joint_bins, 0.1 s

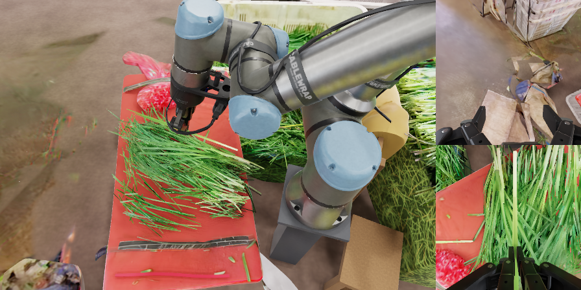R joints -77 -72 -144 -43 90 -165, 350 -418 520, 15 5 -99, 4 100 6, 7. L joints -47 -53 -110 -86 72 41, 369 411 854, 49 -1 -87, -2 -100 -1, 87. Camera 150 -2 1120, 15 -54 -83, -96 -27 1

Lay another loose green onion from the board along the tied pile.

135 123 124 137 126 140 20 128 128 128 128 128 128 254
